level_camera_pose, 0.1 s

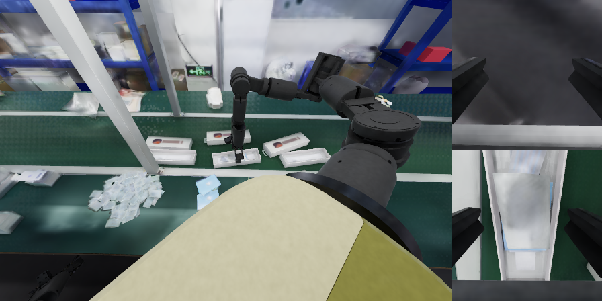R 49 572 477, 0 100 0, -15 0 99, 78. L -655 782 63, -48 69 54, 73 -3 69, 78. Base. Head -42 49. Camera 609, 0 75 66, 100 0 0
R512643369500600500485500599078 L336696266452569554573497569078 B500500500 E500500

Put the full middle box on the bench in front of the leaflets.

R512645369500600500485500599078
